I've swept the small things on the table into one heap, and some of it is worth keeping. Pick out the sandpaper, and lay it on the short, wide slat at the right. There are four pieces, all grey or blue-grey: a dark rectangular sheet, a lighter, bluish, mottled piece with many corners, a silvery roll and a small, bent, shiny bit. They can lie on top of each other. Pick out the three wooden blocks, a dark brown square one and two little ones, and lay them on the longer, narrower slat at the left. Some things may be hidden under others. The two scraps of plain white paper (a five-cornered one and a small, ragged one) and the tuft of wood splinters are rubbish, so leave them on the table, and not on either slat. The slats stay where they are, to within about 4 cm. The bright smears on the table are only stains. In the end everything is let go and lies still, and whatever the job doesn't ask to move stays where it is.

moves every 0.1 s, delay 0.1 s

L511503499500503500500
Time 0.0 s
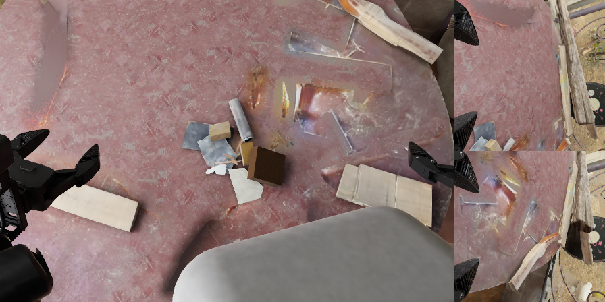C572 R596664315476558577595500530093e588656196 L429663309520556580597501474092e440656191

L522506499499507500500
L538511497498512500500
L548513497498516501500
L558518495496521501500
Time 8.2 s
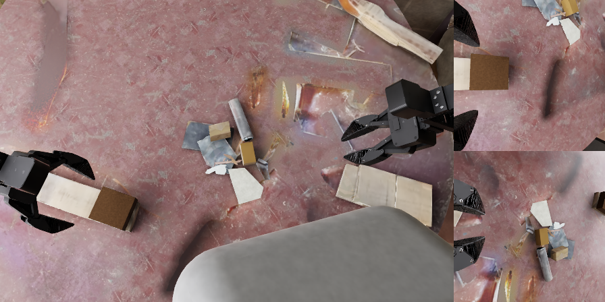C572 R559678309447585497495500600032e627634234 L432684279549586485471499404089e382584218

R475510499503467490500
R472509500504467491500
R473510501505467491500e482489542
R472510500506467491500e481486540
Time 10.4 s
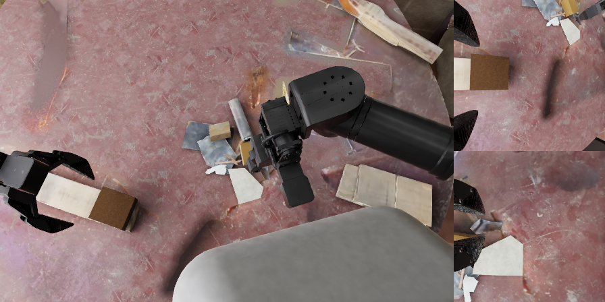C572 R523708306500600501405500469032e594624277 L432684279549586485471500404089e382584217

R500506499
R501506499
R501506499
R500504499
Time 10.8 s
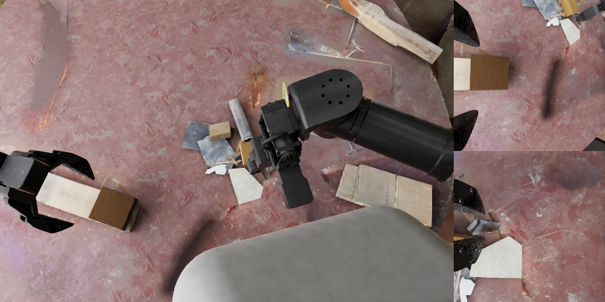C572 R523709306500600501405500469032e594625277 L432684279549586485471500404089e382584217

R500503499
R500503499
R500504499
R500504499
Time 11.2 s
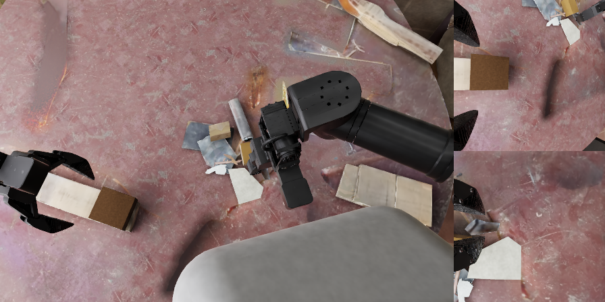C572 R523711306500600501405500469032e594625277 L432684279549586485471500404089e382584217

R500504500
R500504500
R500503499
R500503499
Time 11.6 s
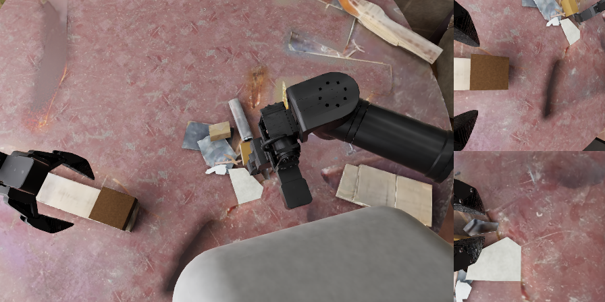C572 R523712306500600501405500469032e594626276 L432684279549586485471500404089e382584217

R500504499
R500504499
R500502499
R500500500
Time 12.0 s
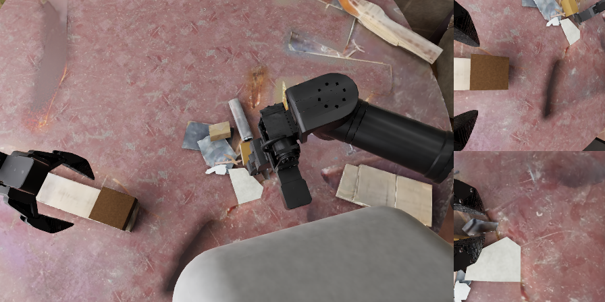C572 R523713306500600501405500469032e593626276 L432684279549586485471500404089e382584217

hold
R500499500
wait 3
R501501500500500500494
R501502500500500500494
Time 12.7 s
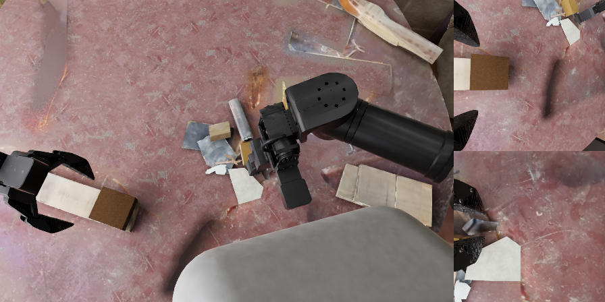C572 R523713306500600501405500469032e593626276 L432684279549586485471500404089e382584217

R500502500500500500489
R500501500500500500489
R500501499500500500489
R501502499500500500489
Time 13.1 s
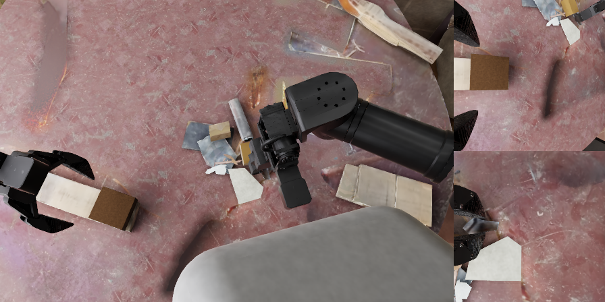C572 R523713306500600501405500469022e593626277 L432684279549586485471500404089e382584217

R501502499500500500494
R501502499500500500494
R501502499500500500494
R501502499500500500504
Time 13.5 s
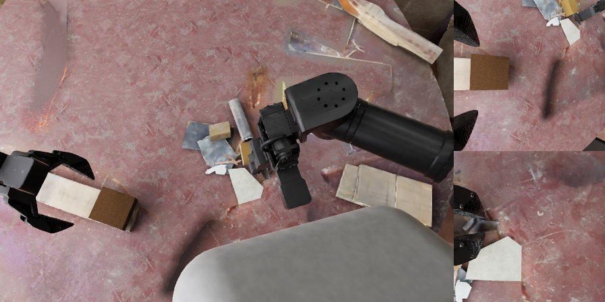C572 R522713306499600502405500468022e593626277 L432684279549586485471500404089e382585218

R501502499
R501502499
R502494499500500500490 L510501507501499502460
R502487499 L519502514501497503460
R501475500 L536502523502496504461
R500467502 L544504529503494507478
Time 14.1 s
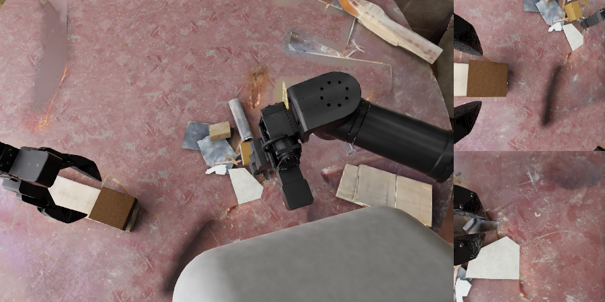C572 R523709305500600501405500468022e595624277 L435685283546588487476499403060e383589219

R514461500500493500490 L556503534504492508492
R530459496500485500490 L561502537504491509500
R549471495502480500490 L565501538503490509500
R558486492502478500490 L566502537503490509500
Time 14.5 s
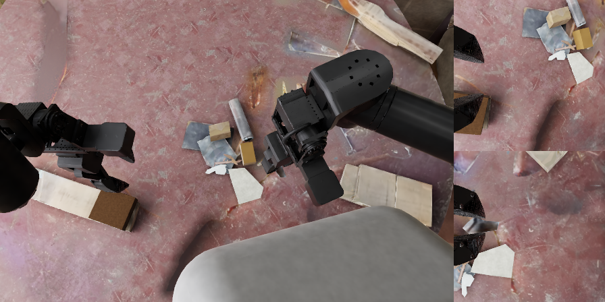C572 R531695303500600500411500454022e602618277 L452689298531595496491499400045e389609231

R564496489500477500490 L567503536502490510500e563547567
R563497489500476500490 L565504535500490511500e571527571
R563497489501476500490 L563507536499490511500
R561498487501476500490 L559508537500490512500
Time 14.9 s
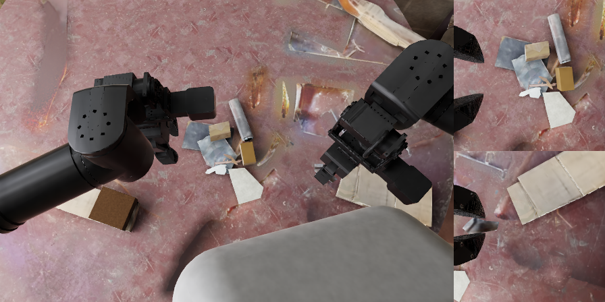C572 R557693299500600500434500425022e616612271 L475691314516599501508500400045e413626256

R561500487501477500490 L551512533500491511500
R570499487501472499490e551444457 L545516529499493509500
R574507485500472499490e550449449 L526521518499495506500
R573513482499471500490e547455442 L512523508499497503500
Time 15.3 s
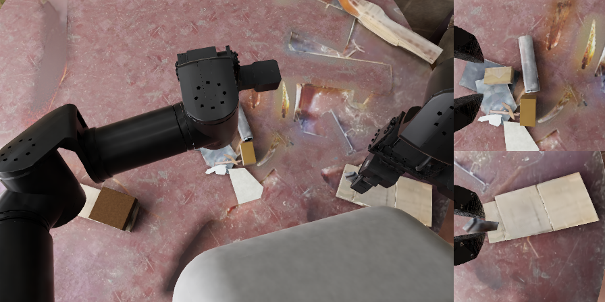C572 R574696297500600502450501413022e627604264 L493696328502600501520501402045e439625274

R557518481498474500490e536468451 L503516500
R541522478497478500490e525481463 L503506498
R524521478496484500490e514492476 L503500499
R511518483496493500490e505500490 L502500499
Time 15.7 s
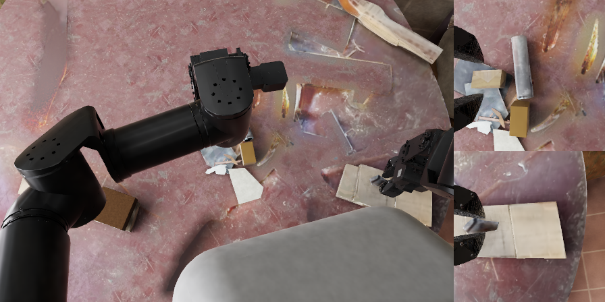C572 R589702296499600503470503405022e637596254 L495701329500600500522500402045e445627275

R502508495 L502500499e500496503
R501502500 L502500499e500496503
L500498501
hold
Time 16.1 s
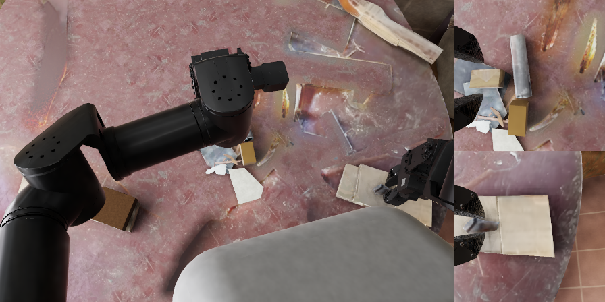C572 R591706293499600500473500404022e638596252 L495701329500600500522500402045e445626275

hold
hold
hold
hold
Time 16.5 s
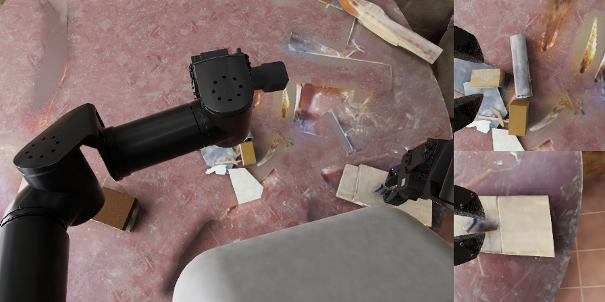C572 R591706293499600500473500404022e638596252 L495701329500600500522500402045e445626275

hold
R500500500500500500514 L500508500
R500500500500500500512 L500516500
R500492500500500500509 L500519498
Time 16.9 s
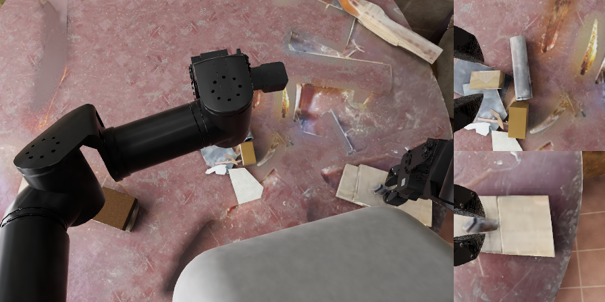C572 R591706293499600500473500404026e638595252 L495703329500600501522501402045e445627275

R500484500 L501516498
R500472502 L501509499
R500465502 L501504499
R500467504
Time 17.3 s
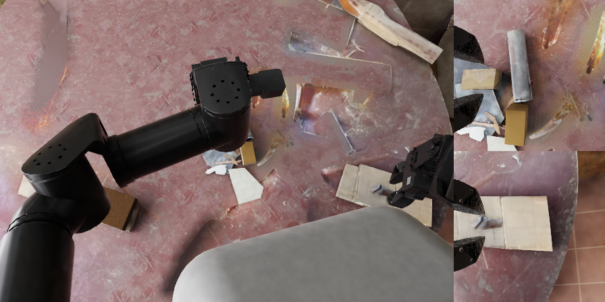C572 R591698292499600499473499404032e639593251 L495708329500600500522500402045e446629273

R500472504
R500484503 L502501499
R500493503 L502501499
R501498500
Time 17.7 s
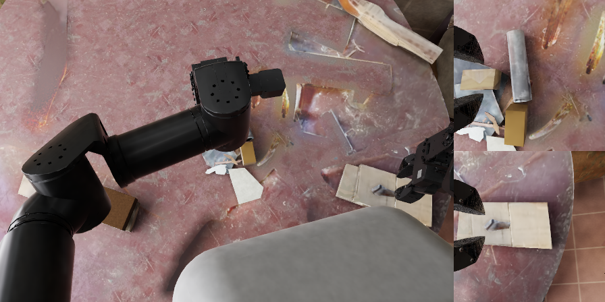C572 R591690293499600500474500404032e640590249 L495708329500600500522500402045e447629273

hold
hold
hold
hold
R500500500500500500508 L500500500500500500460
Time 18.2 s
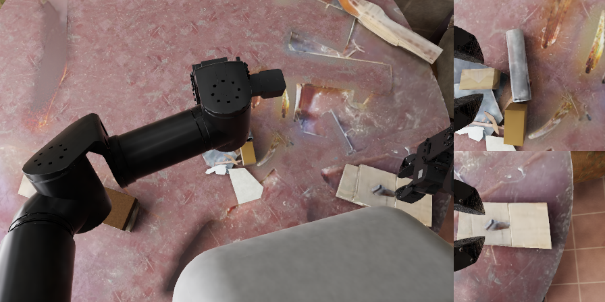C572 R591690293499600500473500404032e640590249 L495708329500600500522500402045e447630273

R500500500500500500508 L500500500500500500460
R500500500500500500506 L500500500500500500464
L500500500500500500470
L500500500500500500470
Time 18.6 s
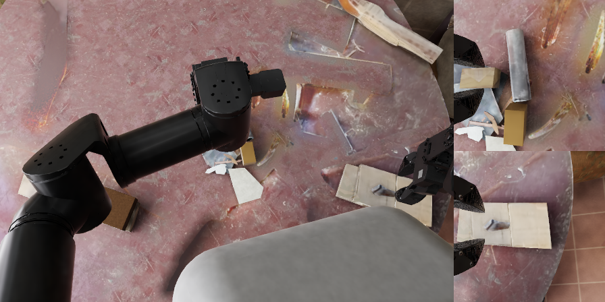C572 R591689293499600500473500404039e640590249 L495708329500600500522500402030e447630273

L500500500500500500470
hold
R490500506501502500500
R480501512501504500500
R464502522501508501500 L500490500
R456502527501511502500 L500480500
